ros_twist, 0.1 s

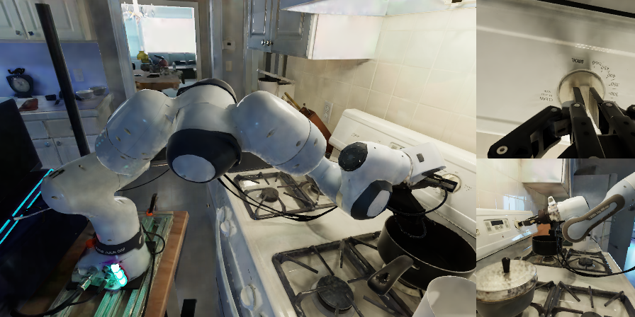R 889 14 188, 91 22 -34, -29 94 -18, 12. Camera 322 -502 532, 2 88 -47, 100 -2 1

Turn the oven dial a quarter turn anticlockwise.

twist: {linear: {x: 0.000, y: 0.000, z: 0.000}, angular: {x: -0.75, y: -0.21, z: 0.28}}
gripper: {position: 0.000}
